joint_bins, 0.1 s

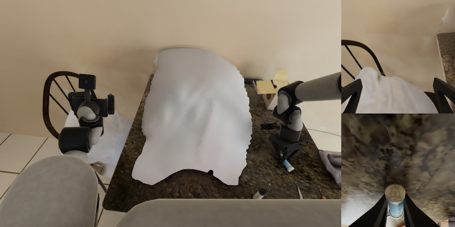R joints -73 31 -109 -54 95 64 -14, 372 -342 16, -36 -9 -93, 26 -97 0, 19. L joints 24 19 21 -143 10 40 -6, 537 327 172, 96 13 -23, 9 -98 -17, 89. Torso joints 680. Base. Camera 65 62 560, 70 0 -71, 0 -100 0

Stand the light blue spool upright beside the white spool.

128 128 128 128 128 128 128 25 128 128 128 128 128 128 128 253 128 128 128 128
